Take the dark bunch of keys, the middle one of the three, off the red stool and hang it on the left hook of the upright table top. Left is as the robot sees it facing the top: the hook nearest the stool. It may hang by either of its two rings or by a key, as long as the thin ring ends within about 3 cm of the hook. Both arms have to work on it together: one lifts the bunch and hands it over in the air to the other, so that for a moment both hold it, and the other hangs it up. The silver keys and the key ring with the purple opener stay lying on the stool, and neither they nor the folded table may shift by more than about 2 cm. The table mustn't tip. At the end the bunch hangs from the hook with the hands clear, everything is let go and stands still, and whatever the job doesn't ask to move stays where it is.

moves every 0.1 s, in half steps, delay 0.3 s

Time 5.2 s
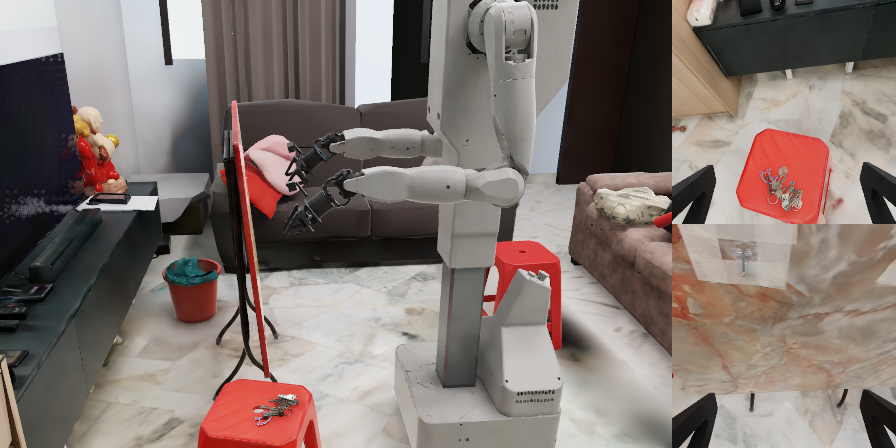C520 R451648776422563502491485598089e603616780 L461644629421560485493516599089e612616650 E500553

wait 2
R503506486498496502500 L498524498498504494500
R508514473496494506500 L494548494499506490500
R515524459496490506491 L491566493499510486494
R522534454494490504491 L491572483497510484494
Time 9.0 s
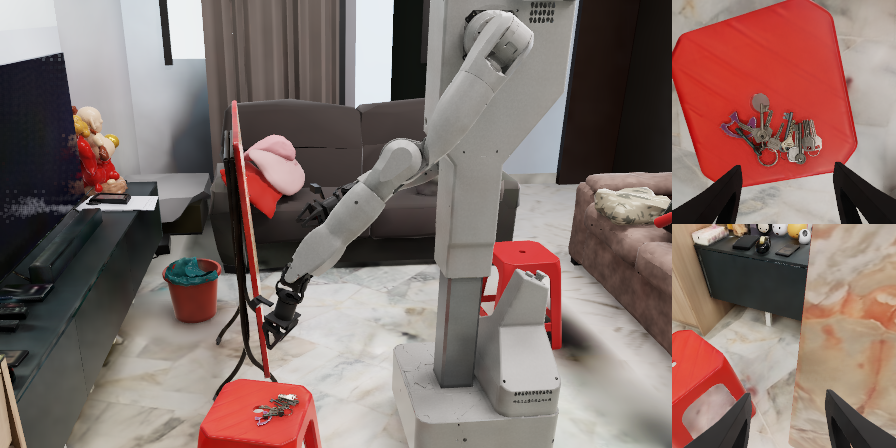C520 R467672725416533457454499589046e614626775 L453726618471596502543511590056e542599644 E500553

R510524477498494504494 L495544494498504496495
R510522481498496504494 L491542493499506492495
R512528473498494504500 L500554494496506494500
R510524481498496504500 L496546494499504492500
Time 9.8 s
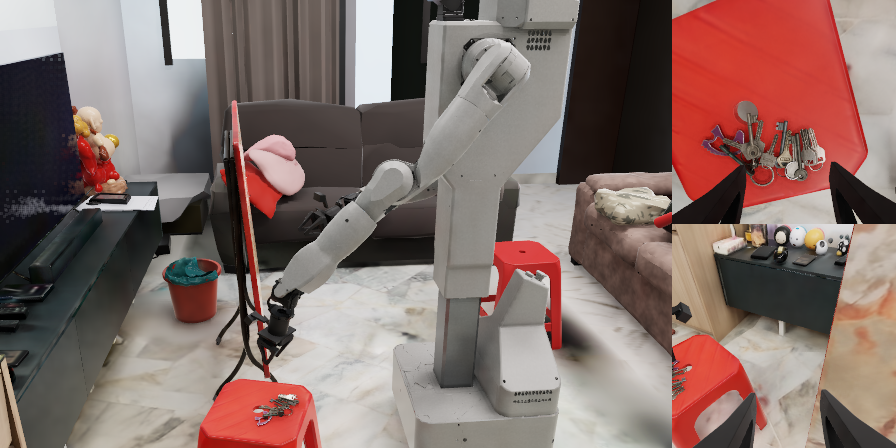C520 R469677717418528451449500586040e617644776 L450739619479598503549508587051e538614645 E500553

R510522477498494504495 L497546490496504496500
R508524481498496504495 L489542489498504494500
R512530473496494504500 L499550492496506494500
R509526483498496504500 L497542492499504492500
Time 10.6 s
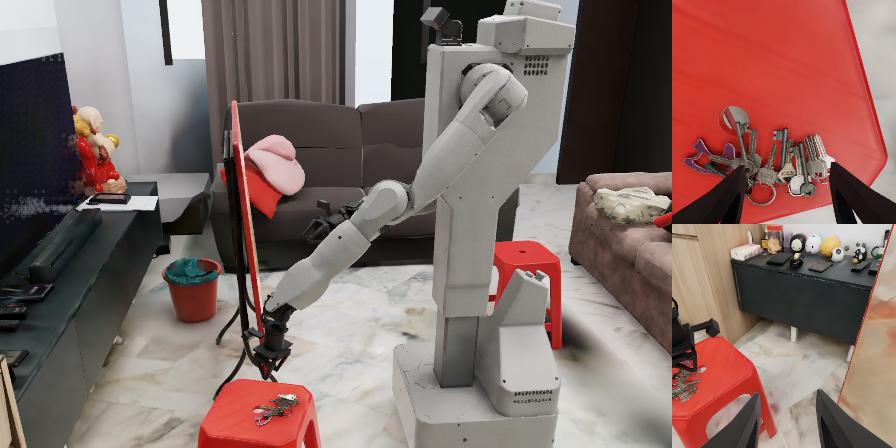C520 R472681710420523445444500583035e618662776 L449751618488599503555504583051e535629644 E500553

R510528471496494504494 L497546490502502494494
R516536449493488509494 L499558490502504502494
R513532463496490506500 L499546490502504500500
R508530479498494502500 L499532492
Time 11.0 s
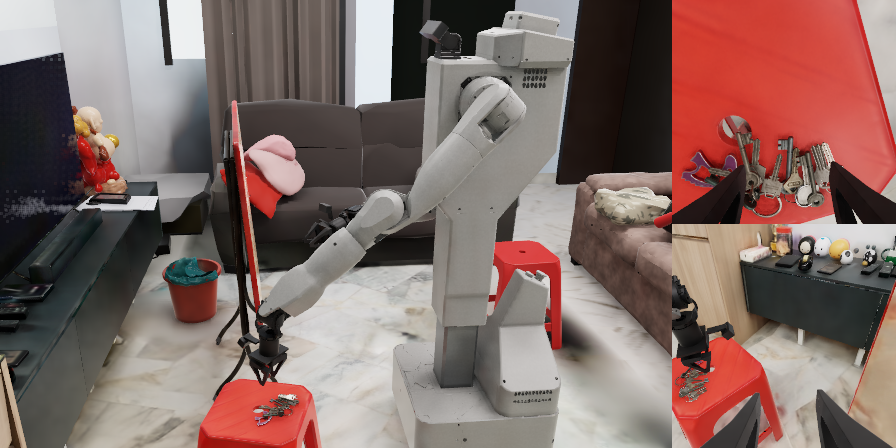C520 R473682706421521442441501581033e618671776 L447756617492600504557502582050e533635643 E500553

R506528478496496504494 L500520496506500504500
R509522467495494508494 L502514498509498511500
R509518465495492508500 L507510489507498513500e555542462
R508520471496494504500 L530526482506496506500e538528481
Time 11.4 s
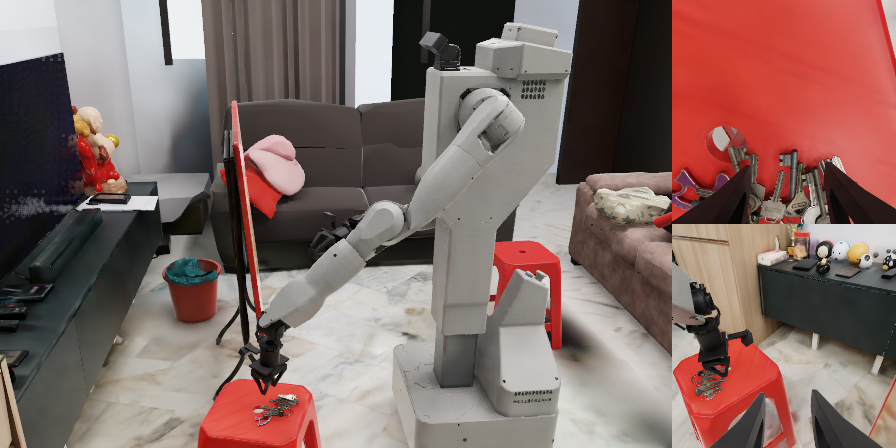C520 R477688699424517437436501577027e619678775 L446762616491599505559501581045e535644641 E500553

R503510482498496502500 L525522492
R503502484498496502500 L506504504506500506500
R503500484498496504500 L502500500505498508500
R503502484 L498498502507498511500
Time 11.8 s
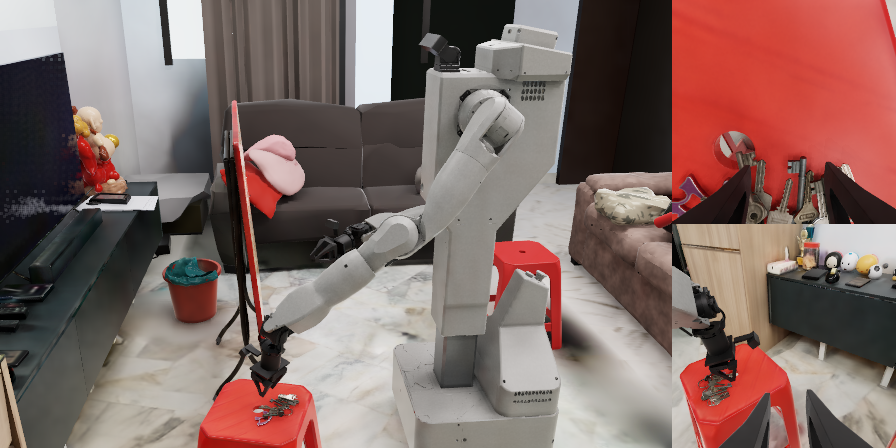C520 R479692694426512434433500574022e618679775 L447764614485598510558501582045e542651635 E500553

R503504484498496502500 L506504498507498511500
R503502484 L511506493505498508500
R501500490498498502500 L517510491
R498496494 L512508495506498506500
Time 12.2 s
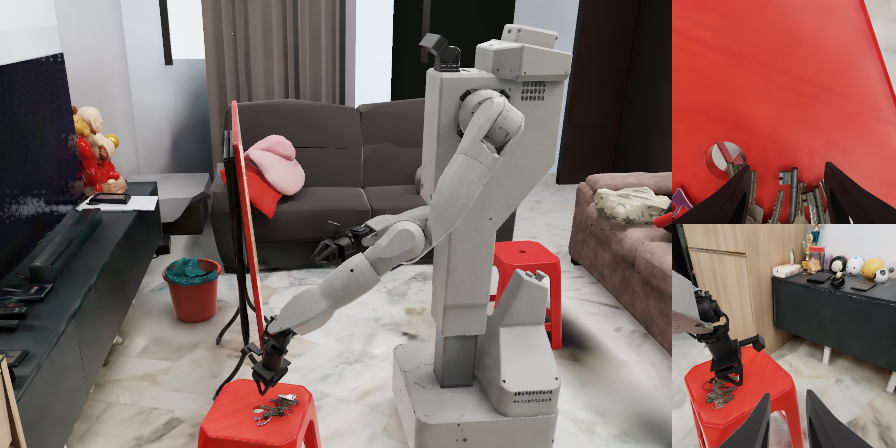C520 R479692692428510432431500573022e618679774 L445763617478597514558501582045e547654634 E500553

R498496498 L504502498509496511500
R500496498 L502500498505498508500
R498496498 L508504495
R498496498 L506500496
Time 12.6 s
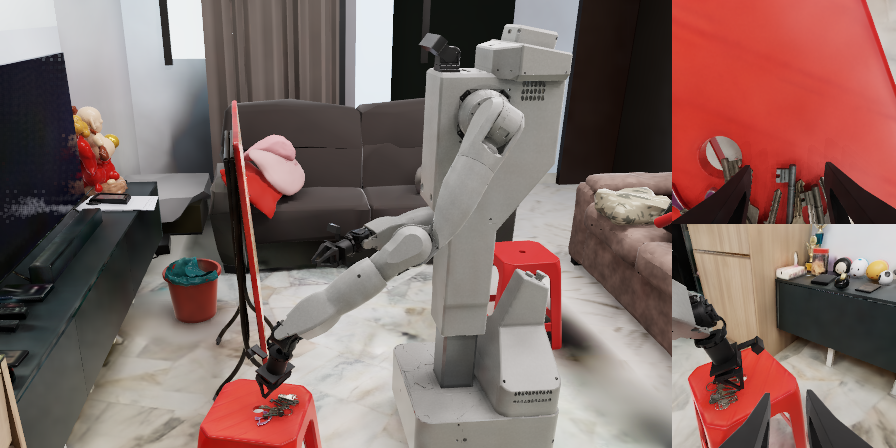C520 R480693690428509431431500572022e617679774 L447765616473595518556500583045e551656632 E500553

R500496498
R500496498
hold
hold
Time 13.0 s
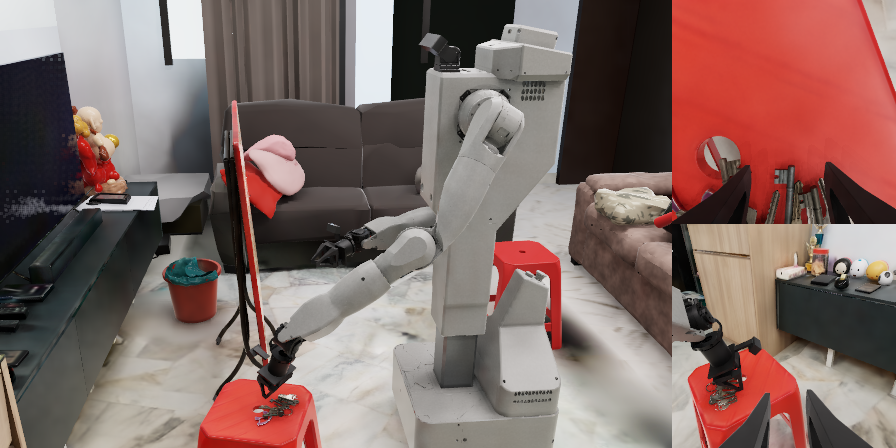C520 R480693690428509431431500572022e617679773 L448765616471594519556500583045e553657631 E500553

hold
hold
hold
hold
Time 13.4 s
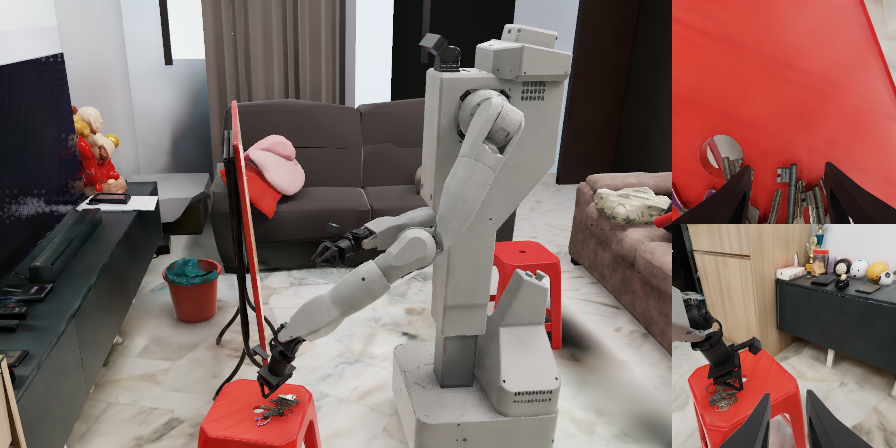C520 R480693690428508431431500572022e617680773 L448765616471594519556501583045e553657631 E500553

hold
L500502500500500500495
L504508500500500500495
L506512502500500500492
L506512502500500500492
L502510504500500500492
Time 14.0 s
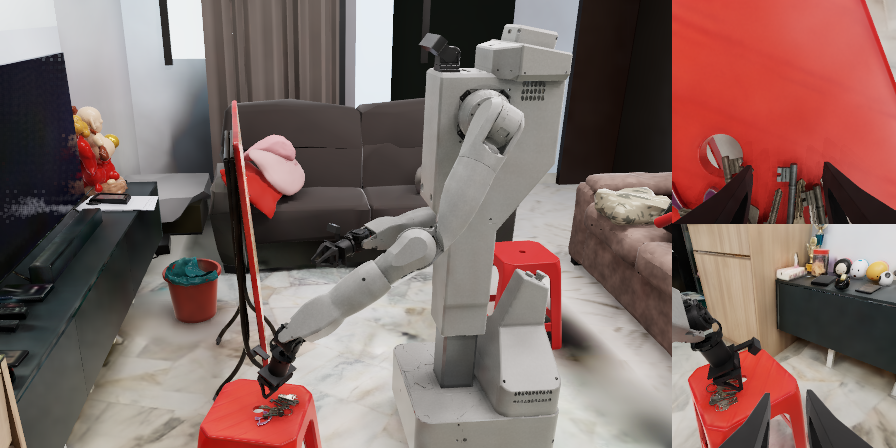C520 R480693690428508431431500572022e617680773 L448766615471594519556501583042e553657631 E500553

L498510506
L491504509
L495504510
L497500508
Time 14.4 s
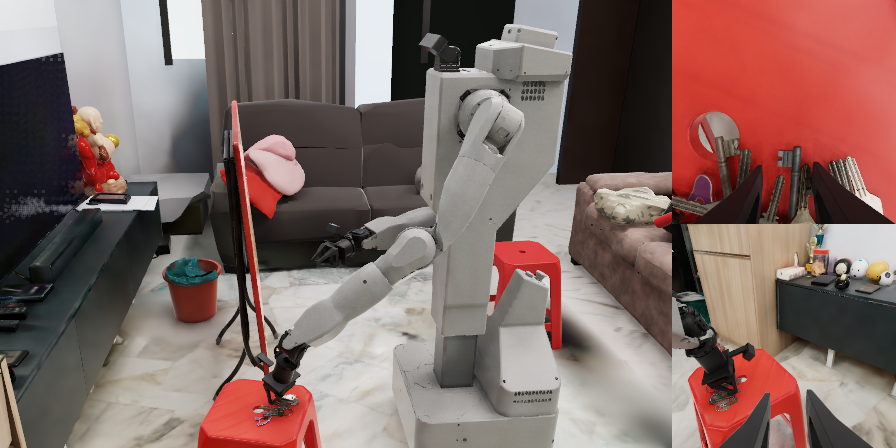C520 R480693690428508431431500572022e617680773 L451769613471594518555501583030e552657631 E500553

L498498506
L498498504
L498498506
L500498506
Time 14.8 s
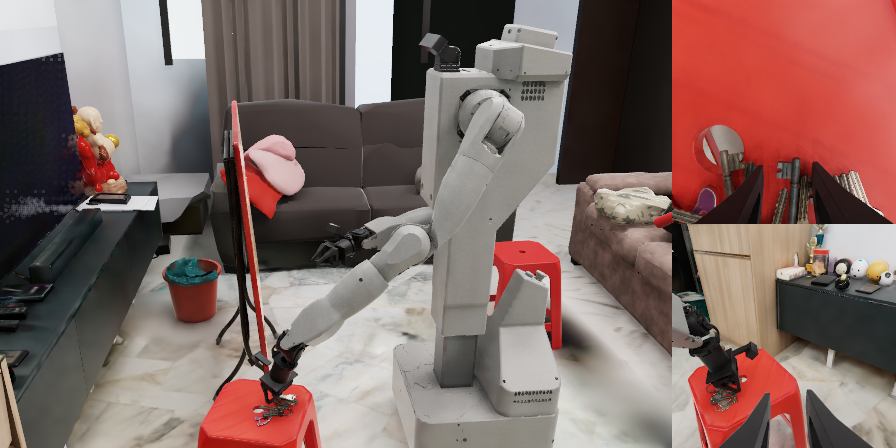C520 R480693690428508431431500572022e617680773 L449769613470594518555501584030e549655633 E500553

L500498504
hold
hold
hold
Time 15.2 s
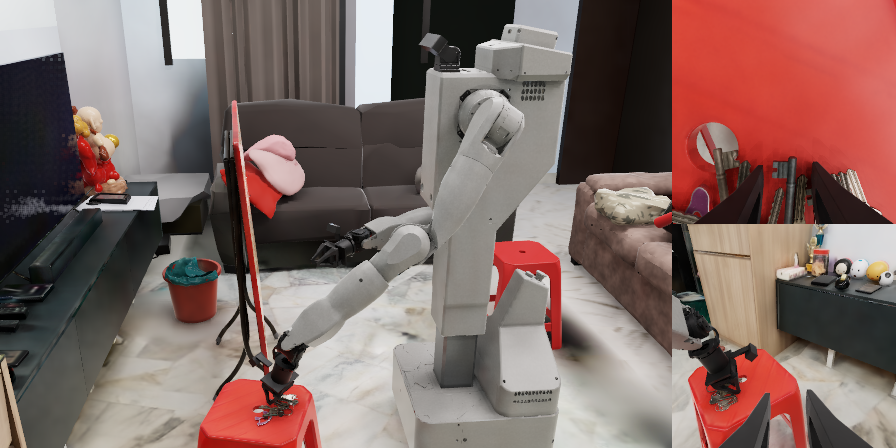C520 R480693690428508431431500572022e617680773 L450770614471594518555500584030e549655633 E500553

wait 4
L498498502
L494498502
L492498501
L490496503
L490496503
L490498503
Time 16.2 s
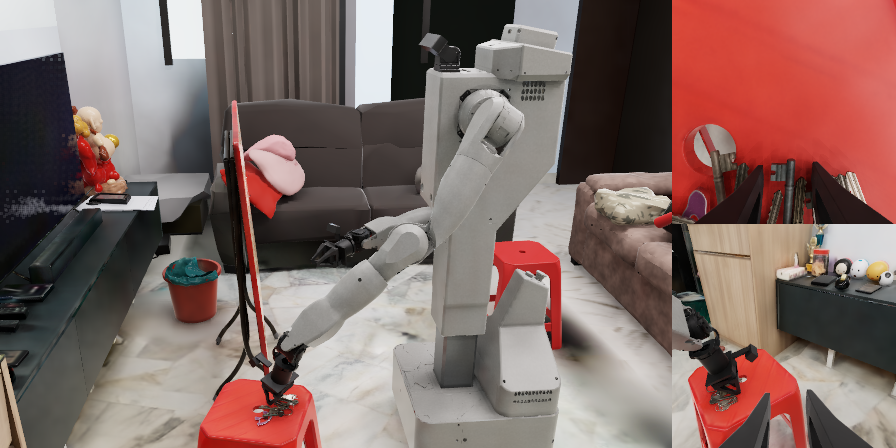C520 R480693690428508431431500572022e617680773 L450770614471594519555500584030e547654634 E500553

L492498503
L496498504
L498496504
L506502498
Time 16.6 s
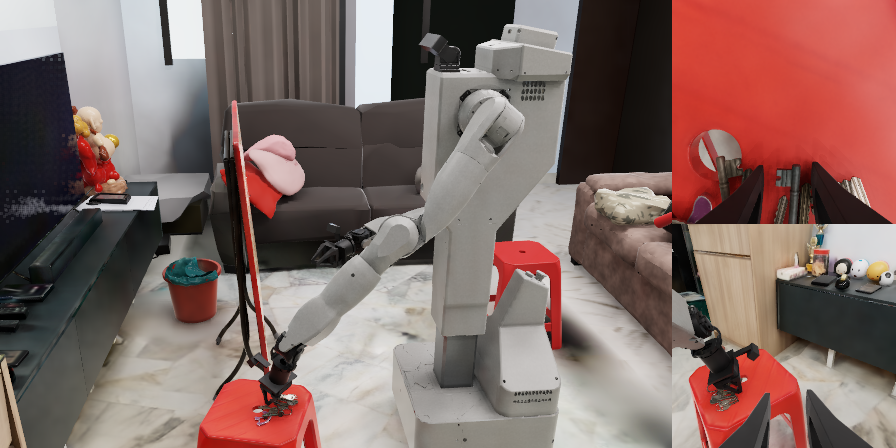C520 R480693690428508431430500572022e617680773 L448770614471594519555500584029e541650637 E500553

L506502498
hold
L498496500
L498494500
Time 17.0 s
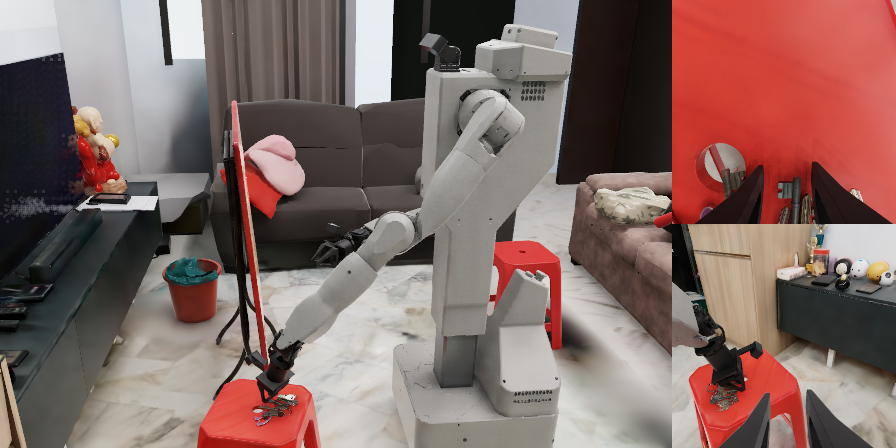C520 R480693690428508431430500572022e617680773 L447769615470594518555501584029e539648638 E500553

L498496500
L498496500
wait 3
L500500500
L502502498
L502502498500500500495
L500500500500500500495
L500500500500500500492
L500500500500500500492
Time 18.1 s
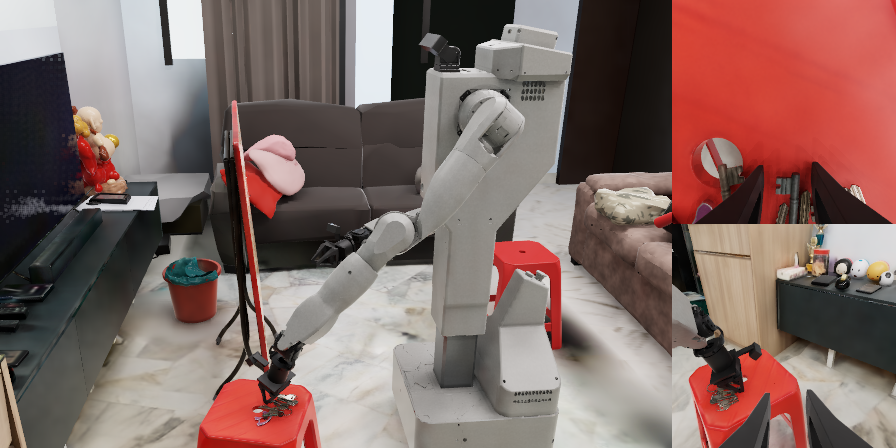C520 R480693690428508431430500572022e617680773 L447770614470594518555501584028e539648638 E500553

L500500500500500500492
L500500500500500500493
L500500500500500500494
L500500500500500500495
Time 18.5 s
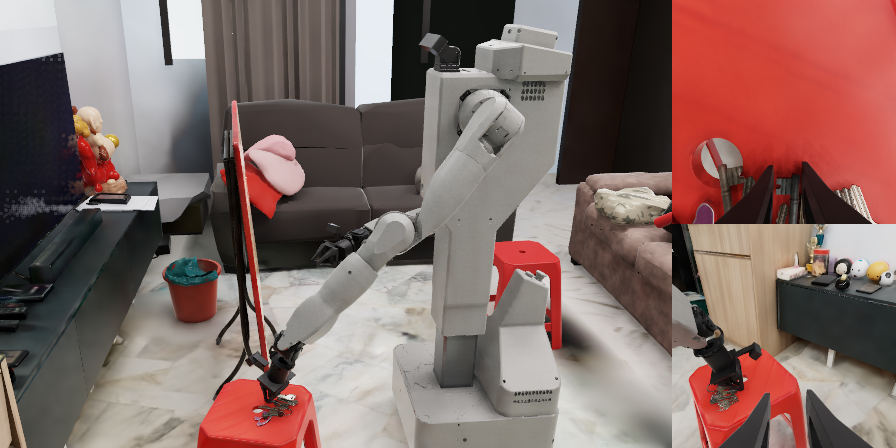C520 R480693690428508431430500572022e617680773 L447770614470594518555501584015e539648638 E500553

L500500500500500500495
L500500500500500500506
hold
hold
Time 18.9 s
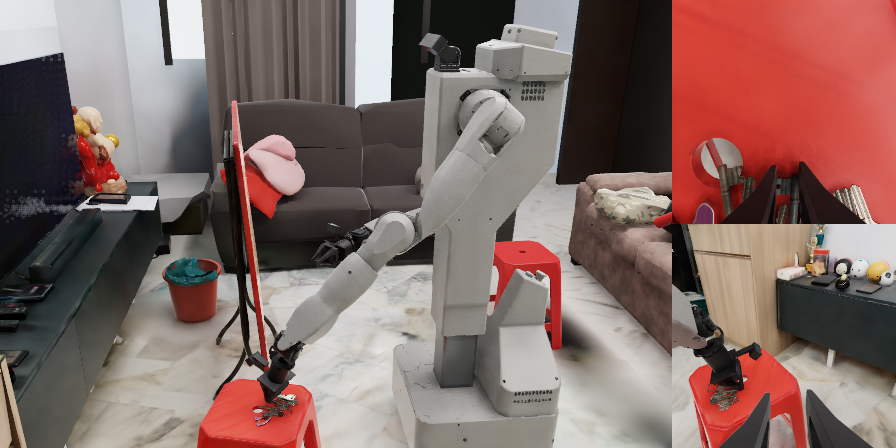C520 R480693690428508431430500572022e617680773 L447770614470594518555501584014e539648638 E500553

hold
L498500500500500500514
L500500500500500500508
hold
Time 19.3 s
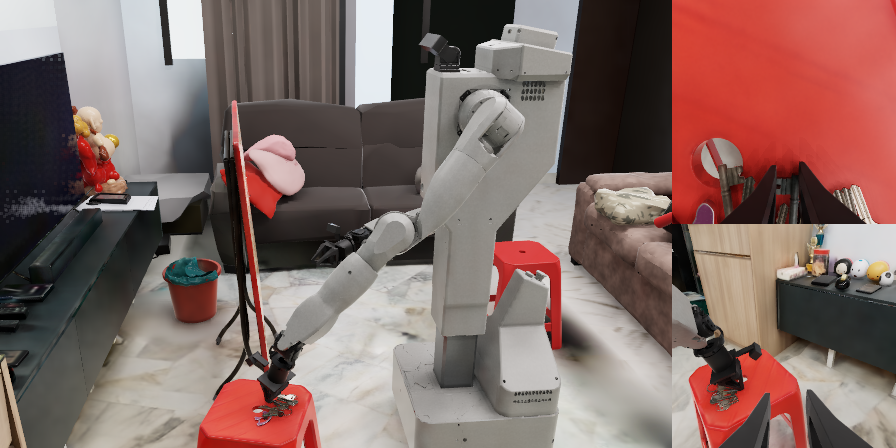C520 R480693690428508431430500572022e617680773 L447770614470594518555501584014e539648638 E500553

hold
hold
hold
hold
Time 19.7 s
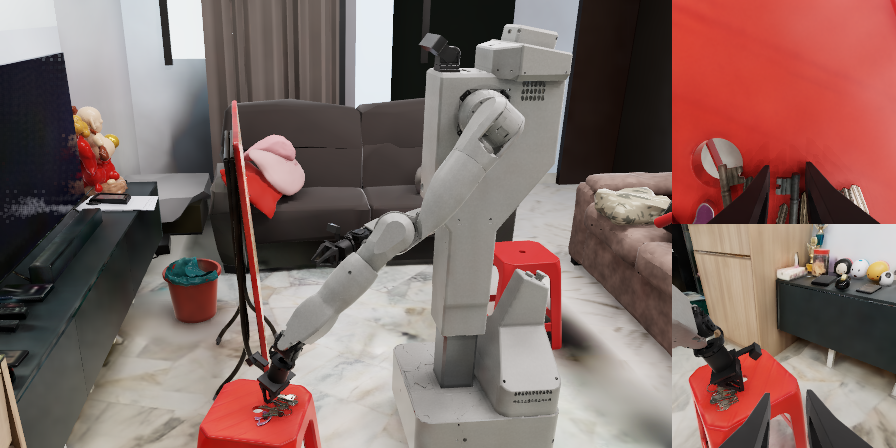C520 R480693690428508431430500572022e617680773 L447770614470594518555501584022e539648638 E500553

L502504500
L504506498
L502504498
L502504498
L502504500
L502504500
hold
L502504500
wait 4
L500504500
L500504500
L500506500
L500506498
L500506500500500500495
L500506500500500500495
L502506500500500500492
L502504500500500498493
L502506500500500498494
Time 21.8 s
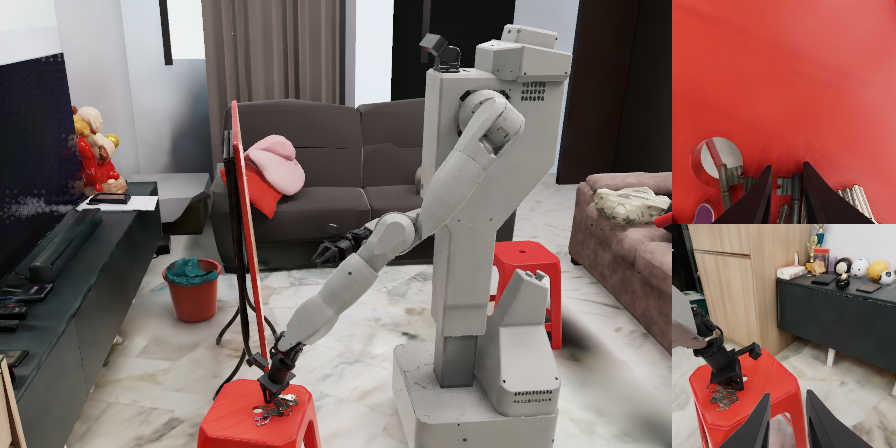C520 R480693690428509431430500572022e617680773 L447770614470594518555501584018e539649638 E500553

L502504500502500500494
L502504500500500500495
L502504500500500500506
L502504500
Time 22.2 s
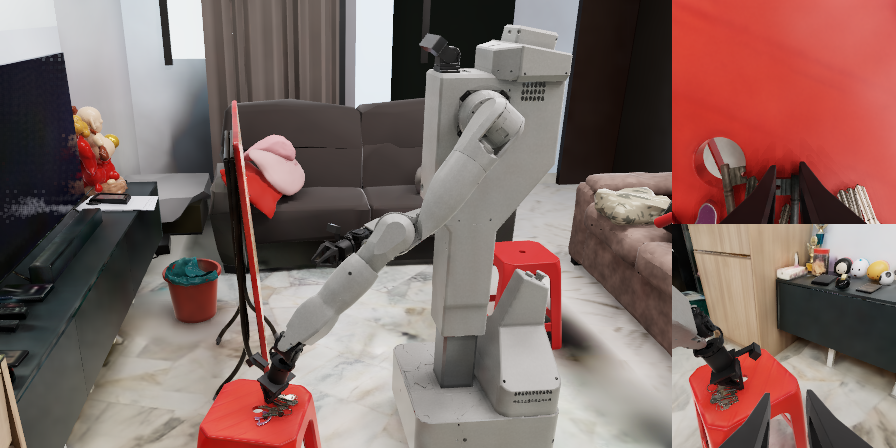C520 R480693689428509431430500572022e617680773 L447770614470594518555502584014e539649638 E500553

L502504498
L502504500
L502504502
L502504500
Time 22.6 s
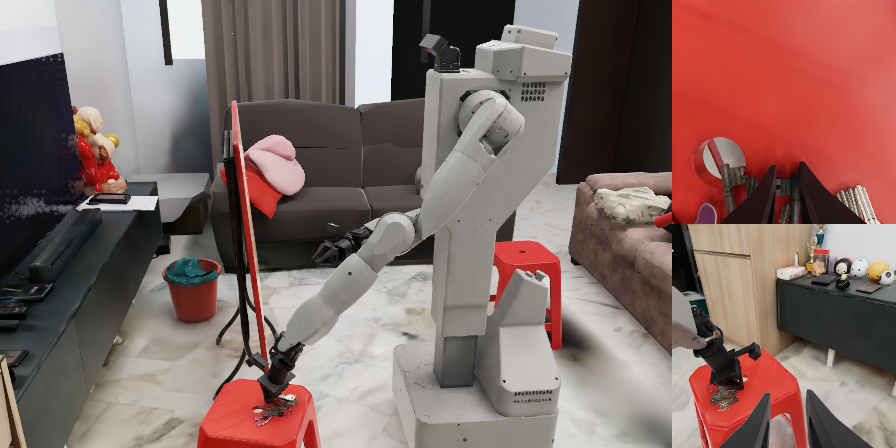C520 R480693689428508431430500572022e617680773 L447770614470594518555501583014e540649638 E500553

L502504500
L502504500
L502504500
L502504500
L502504498
L502504500
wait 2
L500498498
L500492498
L498486500
L498476502502500504500
L496472502e584552457
L498460504507502511500e605562444
L498438494513502519500e609556439
L495420488514500525500e607546438
L491412491516500529500e596534447
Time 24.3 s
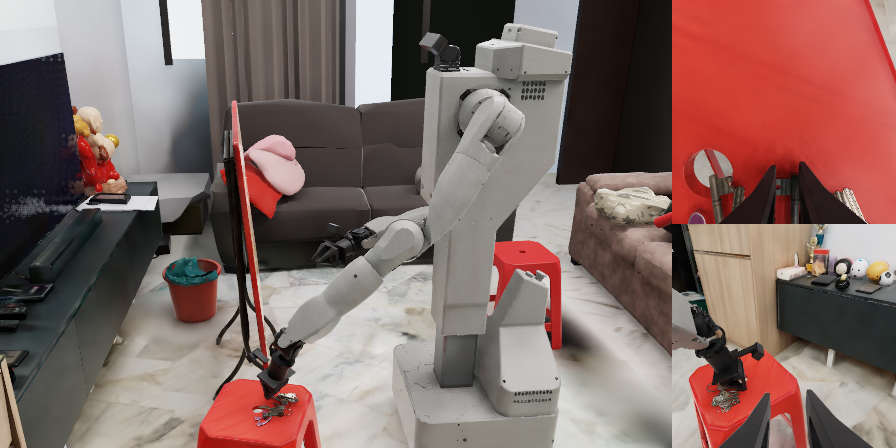C520 R480693690428508431431500572022e617679773 L447768618468592521556501583014e550655633 E500553

L488408499518500529500e582526458
R500496500 L490414501518502528500
R500496500 L490416501516502527500
L488416503516502529500
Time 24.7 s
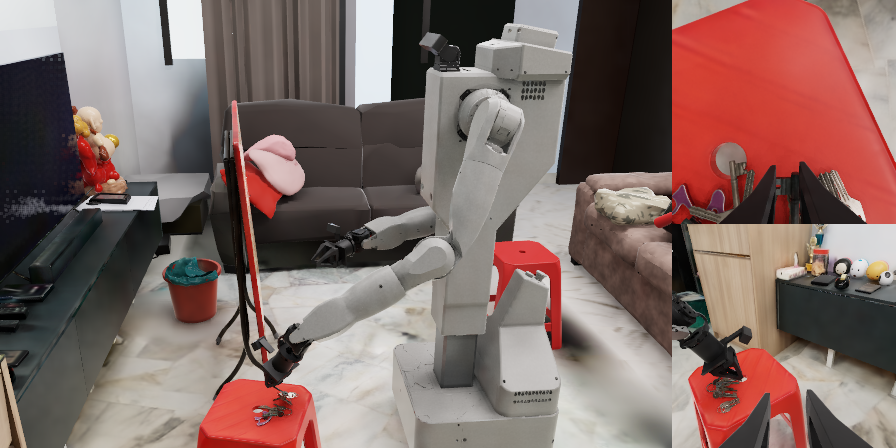C520 R480693690428508431431500572022e617679773 L447756617455584529555500583014e566662625 E500553

L488414503516500529500
L495418518516504525500
L499420532514506521500
L496442526509506513500
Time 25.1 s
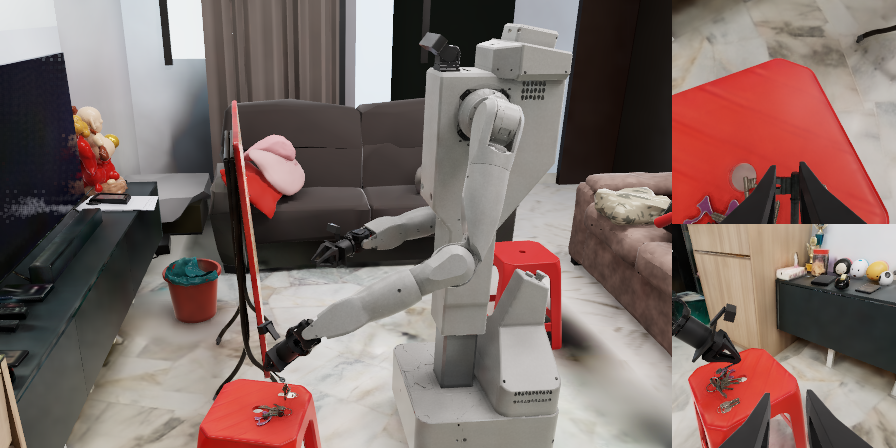C520 R480693690428508431431500572022e617679773 L446742617441570539555501583014e578666621 E500553

L497448534507506511500
L500442546509508511500
L498432552509510513500
L500438552509510511500
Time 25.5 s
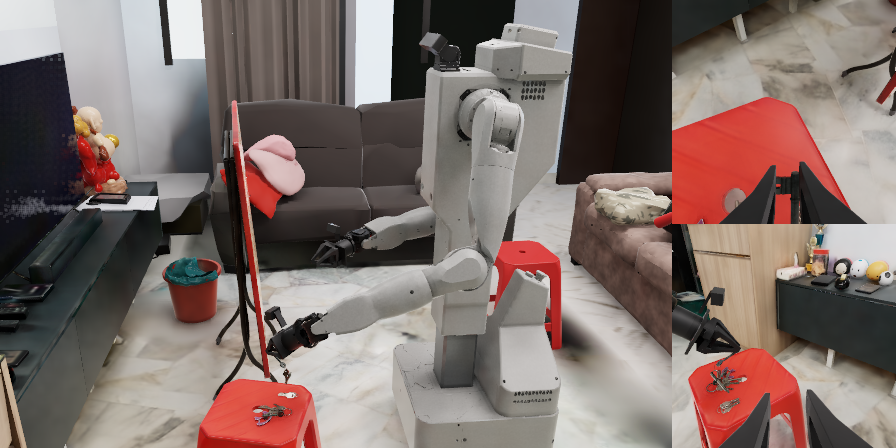C520 R480693690428508431431500572022e617679773 L448732622435560546558500582014e585668620 E500553

L504438554509510511500
L502438550509508511500
L502436550509508513500
L502434552509510513500
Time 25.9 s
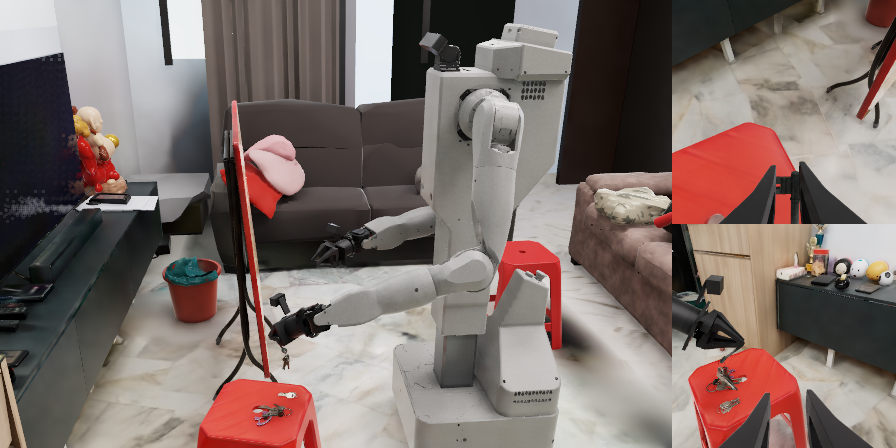C520 R480693690428508431431500572022e617679773 L450723630435554553563499578014e590669620 E500553

L502438552509510511500
L502438554509510511500
L502434556509510513500
L502438552509508513500
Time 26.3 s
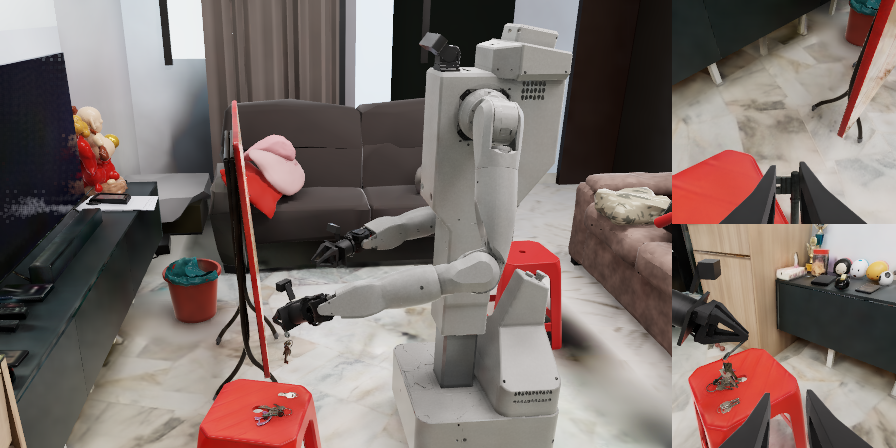C520 R480693690428508431431500572022e617679773 L452714639435547560567499574014e594670621 E500553

L504438554509508511500
L506434557511510511500
L504436550509510511500
R496498498500498502500 L502436552509510513500
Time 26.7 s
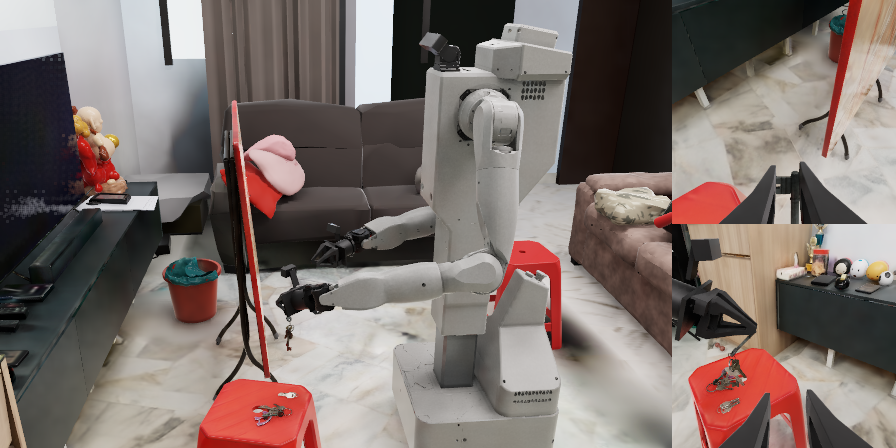C520 R480693690428508431431500572022e617679773 L454706649436540566572499570014e597671623 E500553

R491500493498496504500 L504434556509510513500
R489500493498494504500 L504438552509510511500
R483500491496492504500 L506438553509510511500
R481502488494492506500 L504440550509508511500
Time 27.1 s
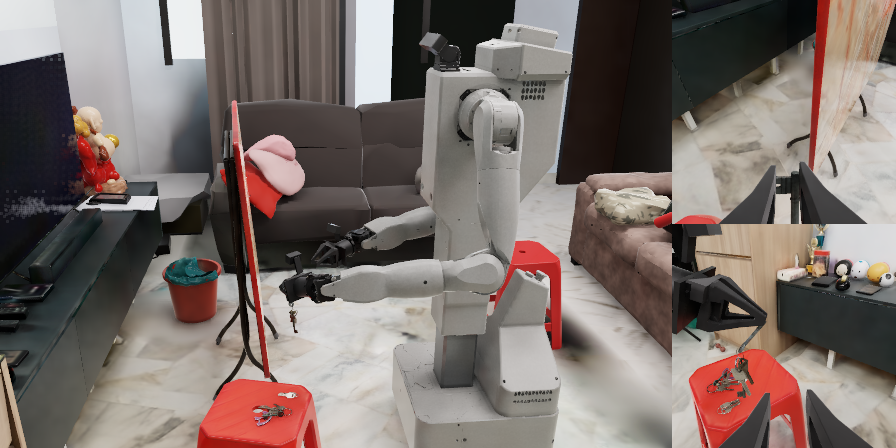C520 R479693689429507430430500571022e616679773 L456697658438532572576499565014e598673625 E500553

R479504488496494506500 L504442550509508511500
R485502493 L501458536507506509500
R487500491498494502500 L500462528506506506500
R487500489496494504500 L498462524504504506500
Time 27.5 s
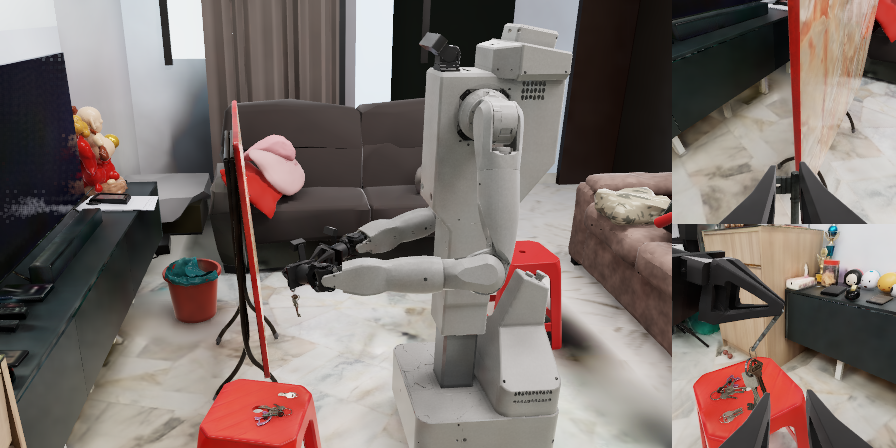C520 R476694687432503426426500568022e612680773 L458688667441525577579500561014e599673627 E500553

R485500491496494504500 L498462526504504506500
R489498493496496504500 L496464524504504506500
R491498493 L496470520
R493500493498498502500 L497468518
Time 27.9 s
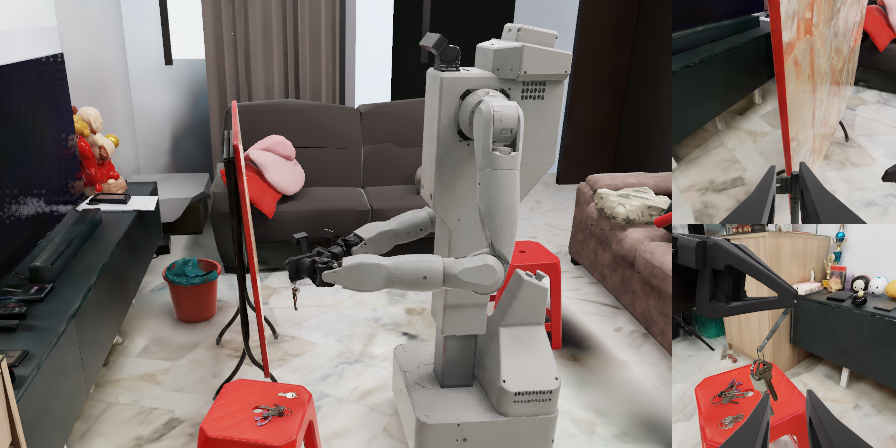C520 R474695685435500424424499565022e607680772 L459684672442521579581500559014e600674629 E500553

R494498494 L495470514
R493498493498496502500 L495474514
R491498493496496502500 L493474513
R489500493496496502500 L493472515
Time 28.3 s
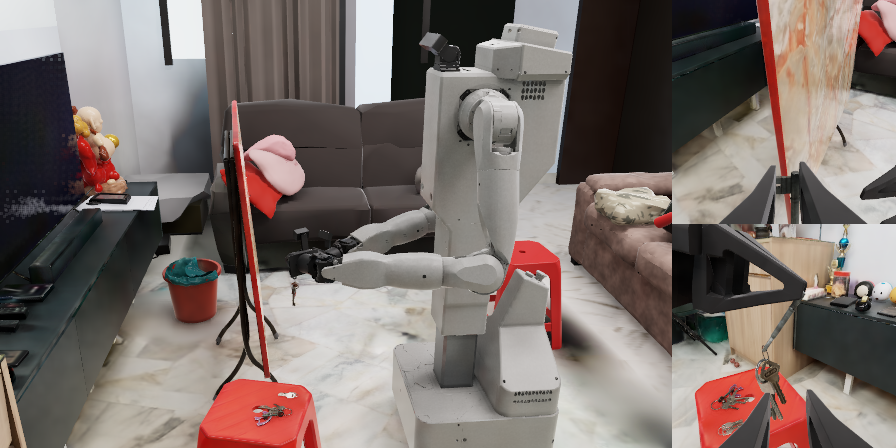C520 R473696684437497423423499563022e605680771 L460682675443519580582501558014e600674630 E500553

R492498495 L493476511
R496496498 L493480507
R498496500 L492480503
R500496500 L492480503
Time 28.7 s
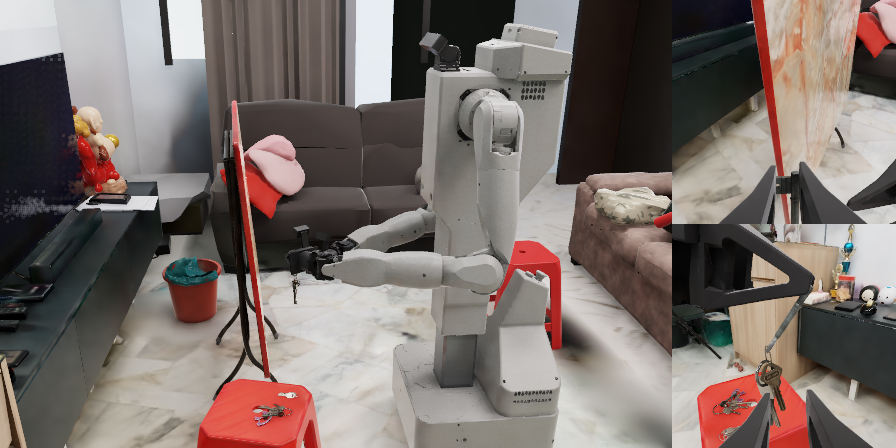C520 R471696683439495421421499561022e602680771 L460681676443519580582501557014e600674630 E500553

R500496500 L492480503
L496486504
L498490502
L498492502
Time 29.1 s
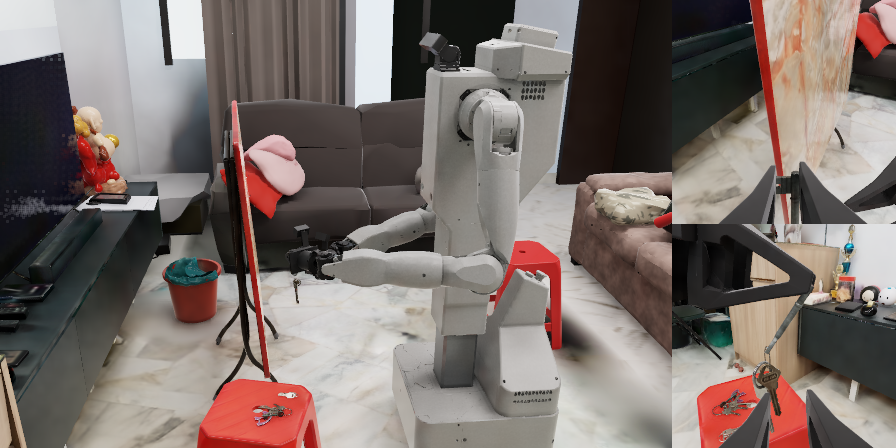C520 R471696683439494421421499561022e602680771 L460680677443519580582501557014e600675630 E500553

L498494500
L498494500
L498494500
L498494500
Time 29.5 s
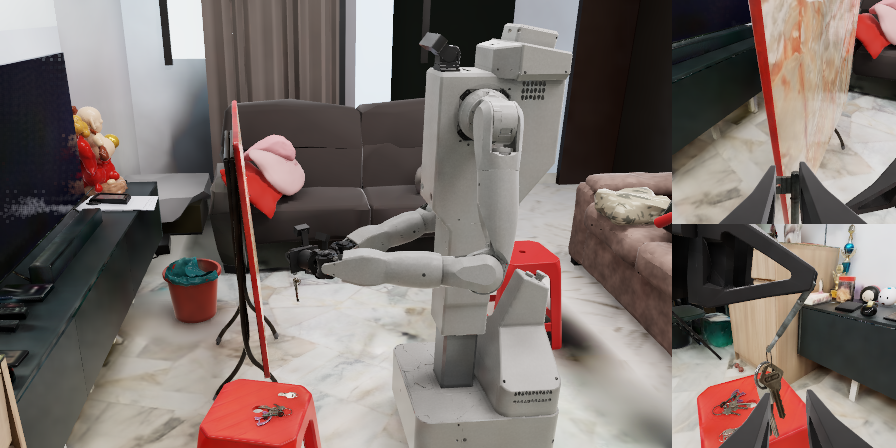C520 R471696683439494421421499561022e602680771 L460680677443519580582501557014e600675630 E500553

hold
hold
hold
hold
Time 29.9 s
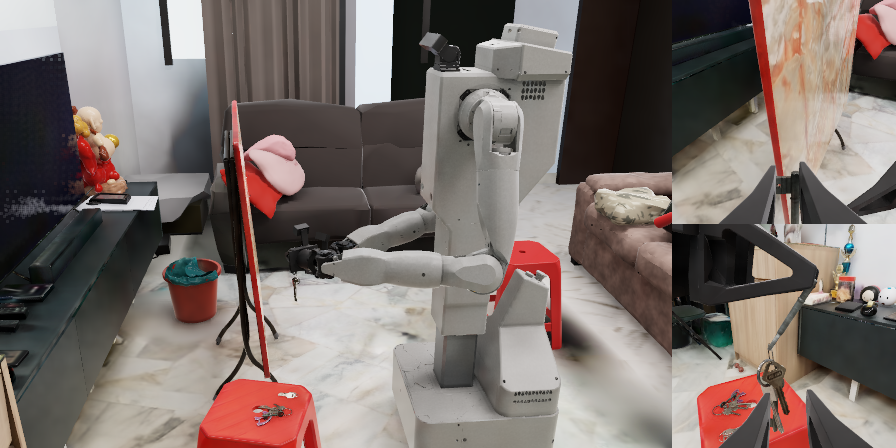C520 R471696683439494421421499561022e602680771 L460679677443519580582501557014e599675630 E500553

hold
hold
hold
hold
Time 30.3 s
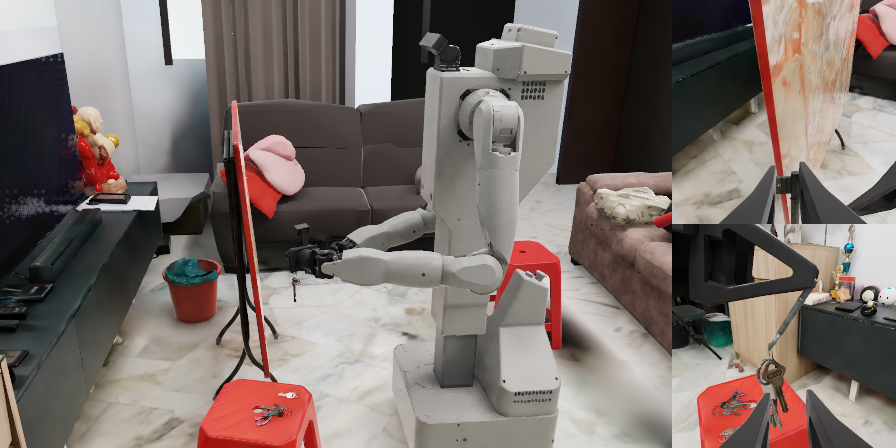C520 R471696683439494421421499561022e602680771 L460679677443519580582501557014e599675630 E500553

R500496500
hold
hold
hold
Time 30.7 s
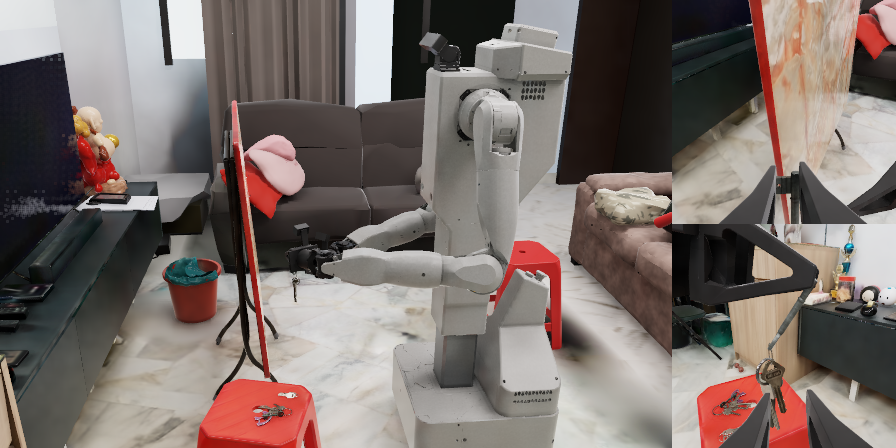C520 R471696683439494421421499561022e602680771 L460679677443519580582501557014e599675630 E500553

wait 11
R497496492498500502500
R495498484496498506500
R492498471491498507500
R491496467491498507500
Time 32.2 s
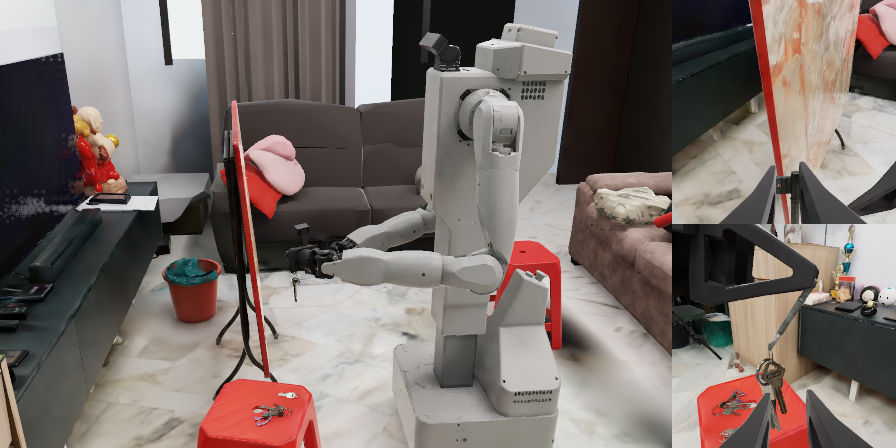C520 R471696683439494421421499561022e601680770 L460679677443519580582501557014e599675630 E500553

R492494469492500505500
R492494475494500504500
R491494483496500504500
R493496485e480496502
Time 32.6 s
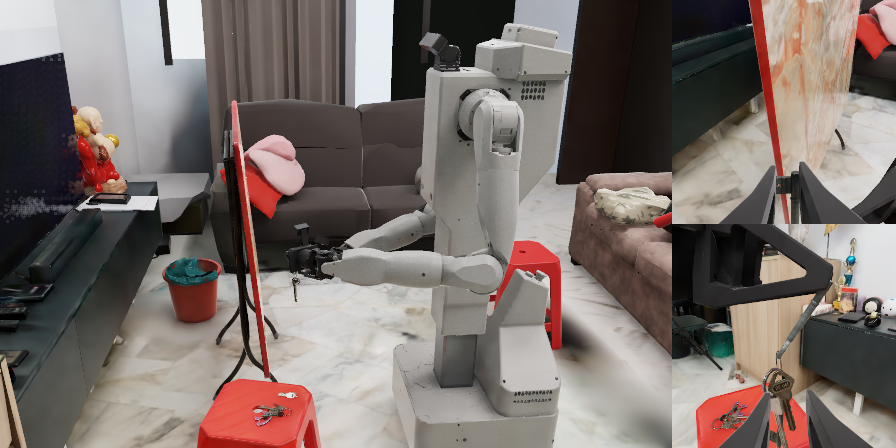C520 R470696678440487421420499560022e599680767 L460679677443519580582501557014e599675630 E500553

R493494485496500504500e479496506
R495494492
R490498497
R488498499
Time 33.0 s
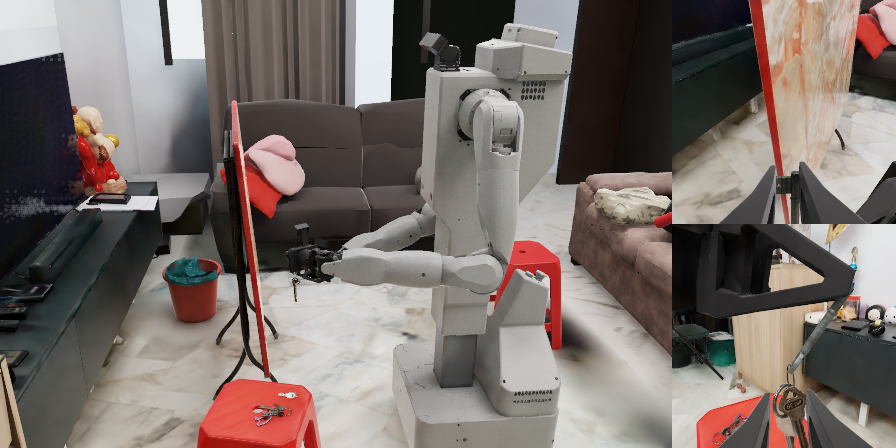C520 R469696673441483421420500560022e596680764 L460679677443519580582501557014e599675630 E500553

R492496497
R494494500
R498496502
R498498502
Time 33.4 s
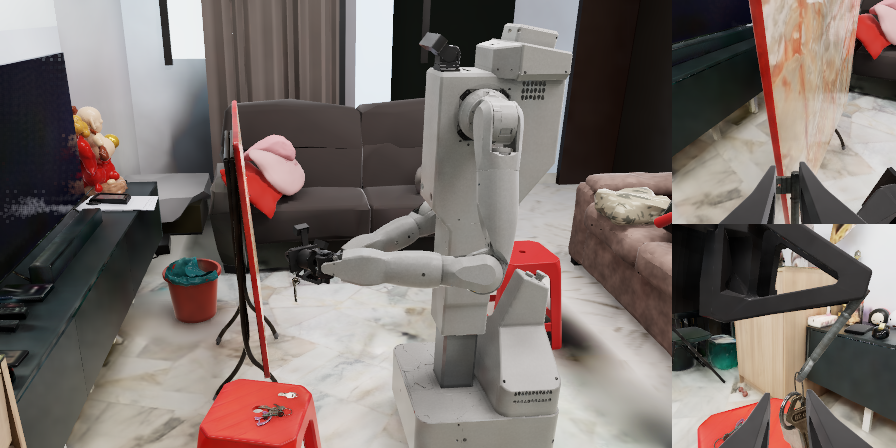C520 R468696671442482421419499559022e594679764 L460679677443519580582501557014e599675630 E500553

R498498502
R498496502
R498496502
R498496502
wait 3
R500498500500500500494
R496496502500500500494
R496498502500500500493
R494496504
R496496502e491496511
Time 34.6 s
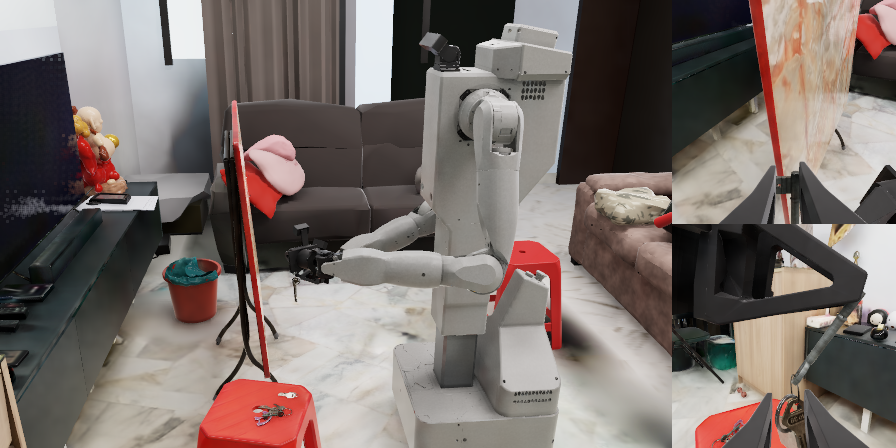C520 R468696672442482421420499560016e593679764 L460679677443519580582501557014e599675630 E500553

R498496502e493496511
R500496500
hold
hold
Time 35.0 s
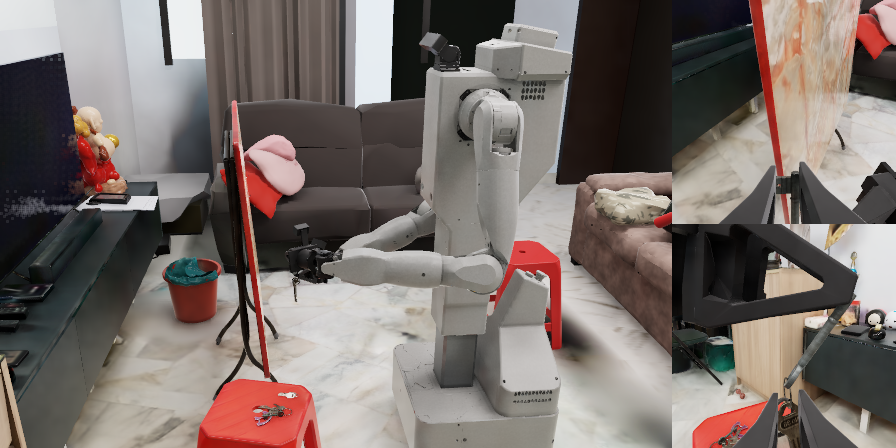C520 R467695671441482421420499560013e592679764 L460679677443519580582501557014e599675630 E500553

hold
hold
R502500502
R502500504
hold
R500498504
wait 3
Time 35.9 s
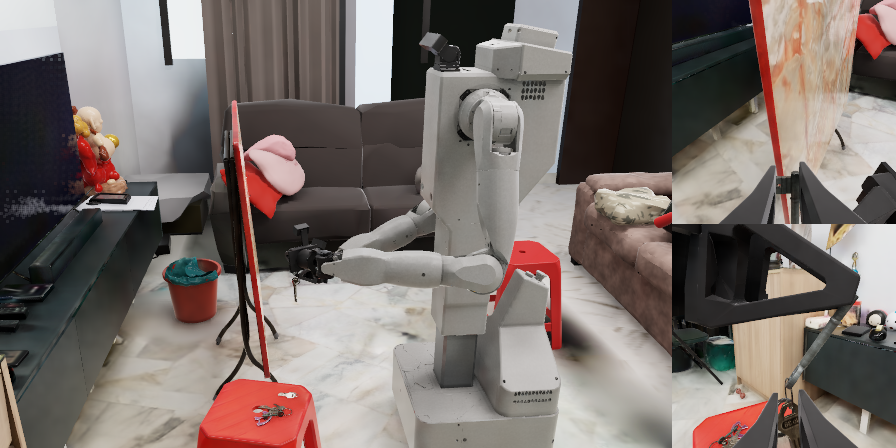C520 R467695672441482421420499560013e592679765 L460679677443519580582501557014e599675630 E500553

hold
R502498500500500500495
R500498500500500500495
R500496500500500500494
R500496500500500500495
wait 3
